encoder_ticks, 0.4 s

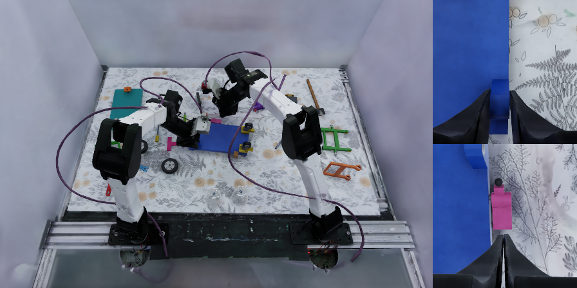R joints 30 137 125 -52 -30 -43, 443 23 80, 9 62 -78, 99 -16 -2, 0. L joints -16 107 73 -47 45 79, 321 115 54, -9 -70 -70, -99 14 -1, 14. Camera -194 36 937, 50 1 -86, 0 -100 -1
2392,3604,3475,1457,1707,1563,0,1864,3270,2874,1516,2556,2943,14

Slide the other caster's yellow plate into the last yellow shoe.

2399,3612,3483,1454,1715,1555,0,1864,3270,2874,1516,2556,2943,0
